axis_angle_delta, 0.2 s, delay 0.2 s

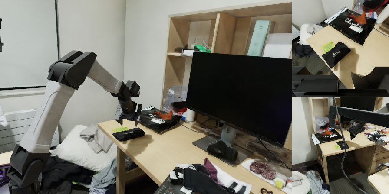R 417 290 118, 40 53 -75, 82 -57 3, 74. Camera 107 -491 509, 44 86 -27, 90 -44 7

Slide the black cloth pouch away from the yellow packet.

position: -0.9 0.7 -2.5; rotation: -0.33 0.70 0.63 4.5
